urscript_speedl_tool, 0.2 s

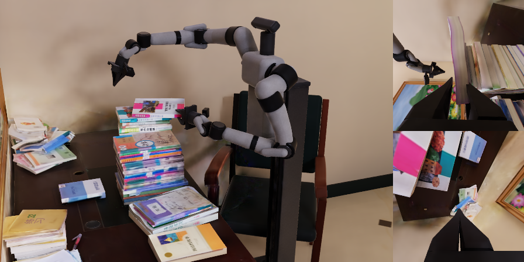R -377 535 2098, -36 93 -7, -76 -34 -56, 0. L -84 648 2012, -69 0 72, 0 100 0, 22. Camera 967, 0 34 94, 100 0 0

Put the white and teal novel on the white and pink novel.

speedl(in_tool([0.000, 0.000, 0.000, 0.00, 0.00, 0.00]), a=5) # right
rq_move(255) # right
speedl(in_tool([-0.046, -0.061, -0.043, 0.11, 0.03, -0.02]), a=5) # left
rq_move(255) # left
